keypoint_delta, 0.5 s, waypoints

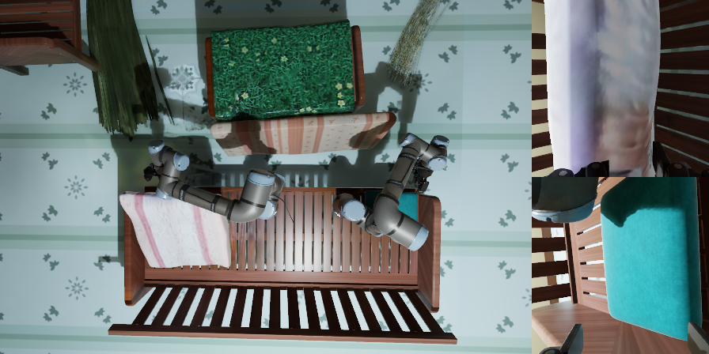R 740 1699 -103, -10 63 -77, 10 78 62, 87. L -544 1569 -130, 1 64 -76, 2 76 64, 39. Camera 1898, -4 100 -2, 100 4 0

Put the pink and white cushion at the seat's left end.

R507482493493507500498508512 L501540529500464469501517517
